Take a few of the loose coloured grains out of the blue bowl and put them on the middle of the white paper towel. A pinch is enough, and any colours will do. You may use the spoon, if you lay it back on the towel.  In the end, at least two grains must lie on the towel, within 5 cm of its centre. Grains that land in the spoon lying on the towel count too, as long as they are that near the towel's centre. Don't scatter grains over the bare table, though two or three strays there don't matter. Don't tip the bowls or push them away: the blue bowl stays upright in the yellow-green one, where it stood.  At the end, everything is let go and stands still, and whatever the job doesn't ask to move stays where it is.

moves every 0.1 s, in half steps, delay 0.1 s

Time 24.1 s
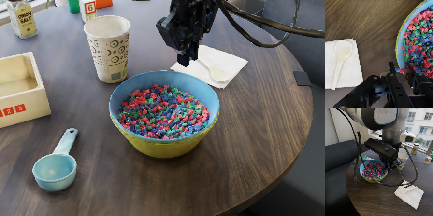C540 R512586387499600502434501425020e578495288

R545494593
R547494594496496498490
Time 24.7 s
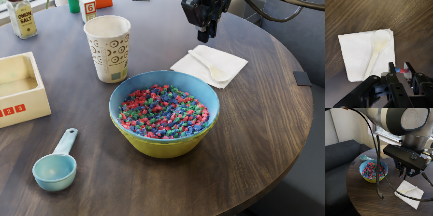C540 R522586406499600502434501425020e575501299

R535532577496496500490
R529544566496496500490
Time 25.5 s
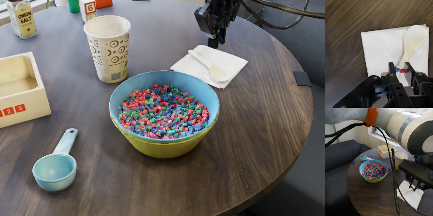C540 R528598417501600500434500425020e573508308

R505518516
R505516514
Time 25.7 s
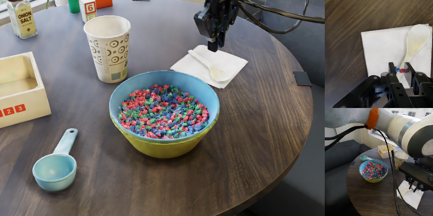C540 R528600417501600500434500425020e572509309

R507518513
R507516511
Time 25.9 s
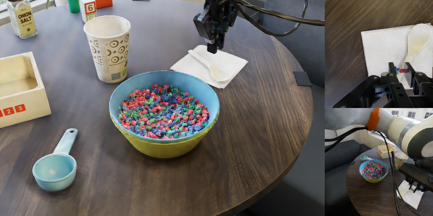C540 R528601418501600500434500425020e572509309

R507516511
R507516509
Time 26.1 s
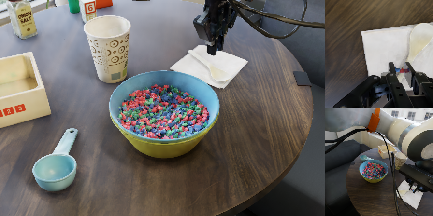C540 R528602418501600500434500425020e572510310

R508514507
R508510507
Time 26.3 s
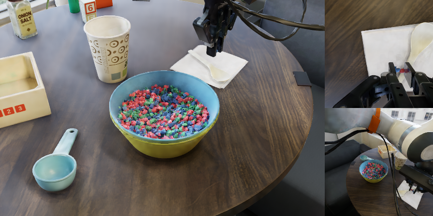C540 R528603418501600500434500425020e572510310

R508506505
R508502505
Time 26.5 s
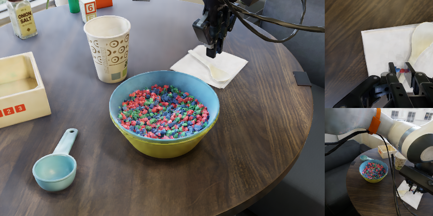C540 R527604419501600500434500425020e572511311

R508502505
R508502505
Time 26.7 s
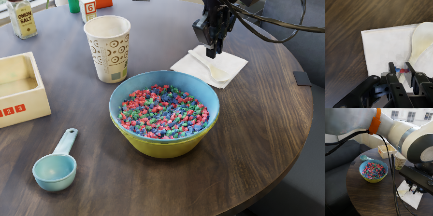C540 R527604419501600500434500425020e572511311

R508502503
R506500500
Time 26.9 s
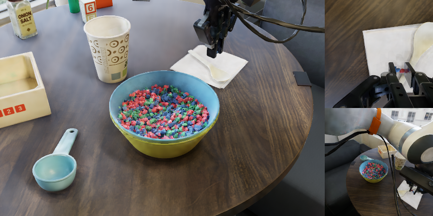C540 R528604419500600500435500424020e572511311

hold
hold
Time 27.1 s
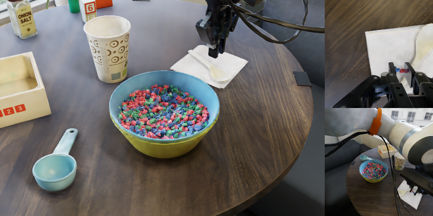C540 R529605420500600500435500424020e572511311

R496498496
R496498496
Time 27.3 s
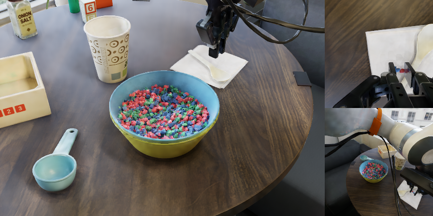C540 R529605419500600500435500424020e572511311

hold
hold
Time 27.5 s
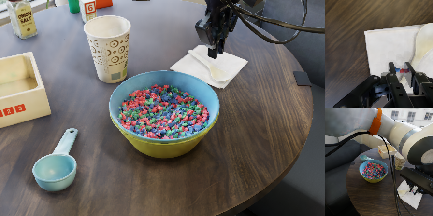C540 R528605419500600500435500424020e572511311

R502498498
R502496498
R502496498
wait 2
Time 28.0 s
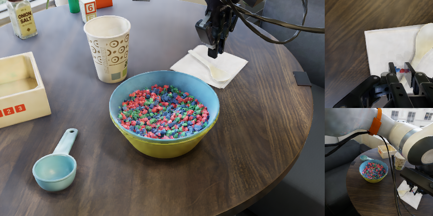C540 R528604419500600500435500424020e572510311

hold
R500498498500500500520
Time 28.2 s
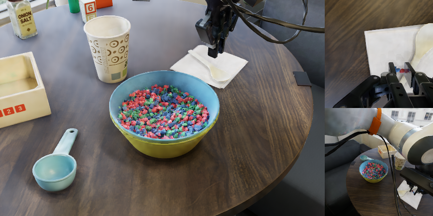C540 R528604419500600500435500424020e572510311

R500498500500500498520
R500486500500500498520
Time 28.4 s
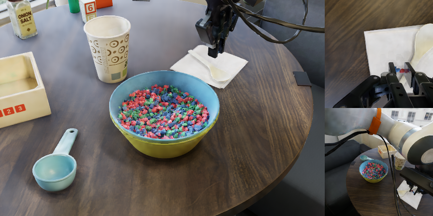C540 R528604419500600500435500424024e572510310

R502474500500500498512
R502446500
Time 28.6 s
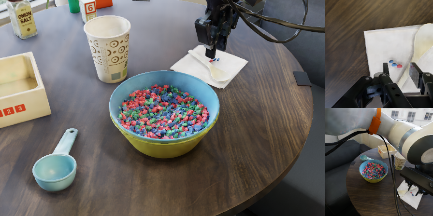C540 R528603419499600500435500424039e573510310

R502424500
R504408498
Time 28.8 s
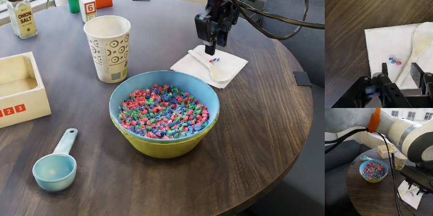C540 R528599419499600501435500424040e573509309

R504400500
R504414502
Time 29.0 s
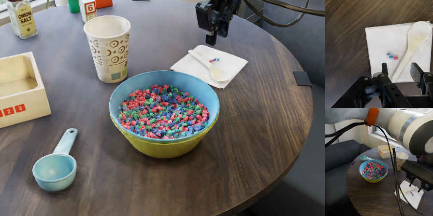C540 R528594419498600501435500424040e574508308

R506432502496502496500
R506462504496502496500
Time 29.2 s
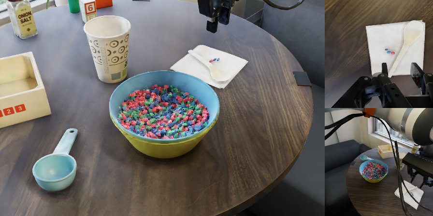C540 R528586418498600502436500424040e575506307

R506484504496502494500
R504496504496502494500
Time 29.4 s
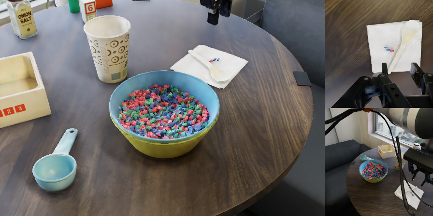C540 R528584419498600502436500424040e575506307

R504500504496502494500
R504500504496502494500
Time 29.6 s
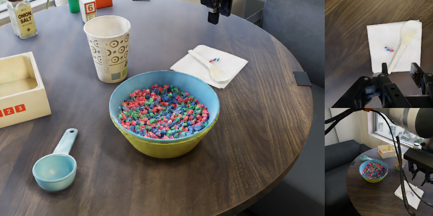C540 R528584418498600502435500424040e575506307

R504500506496502494500
R501500508
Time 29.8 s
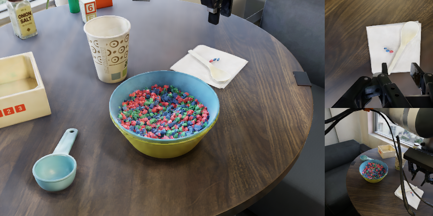C540 R528583418498600500435499424040e575506307

R501500512
R499502510
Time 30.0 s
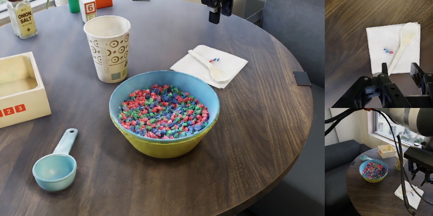C540 R529583418499600500435499424040e574507308

R499502508
R500502504
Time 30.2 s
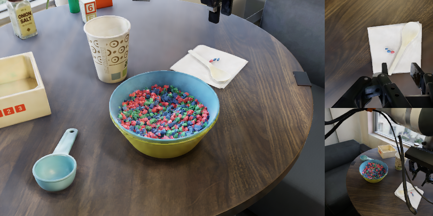C540 R528583419500600500435500424040e574508308

hold
hold
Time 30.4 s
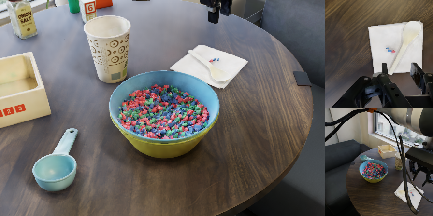C540 R528584419500600500435500424040e574508309

R502498498
R502498496
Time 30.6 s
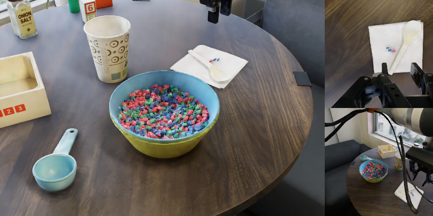C540 R528583420501600500435500424040e574508309

R502498496
R502498496
R500498496
R500498496
R500498496
R500498496
R500498496
R500498496
R500498496
R500500496
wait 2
R502502496
R502502496
hold
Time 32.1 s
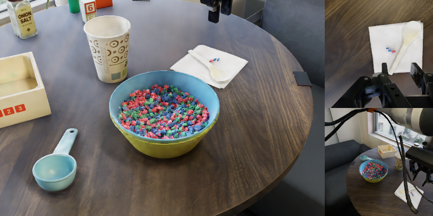C540 R528583419501600500435500424040e574508309

done
